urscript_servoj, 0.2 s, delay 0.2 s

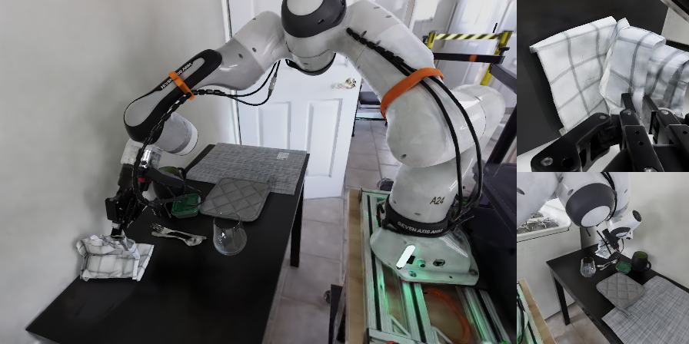R joints -39 55 52 -101 6 145 -16, 675 195 104, 6 69 -72, -14 72 68, 9. Camera 188 503 553, 28 -79 -54, -95 -30 -5
servoj([-0.6764, 0.9659, 0.9019, -1.7671, 0.1087, 2.5270, -0.2828])
rq_move(226)

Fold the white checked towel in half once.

servoj([-0.7303, 1.0662, 0.9388, -1.7206, 0.1406, 2.4943, -0.3582])
rq_move(255)
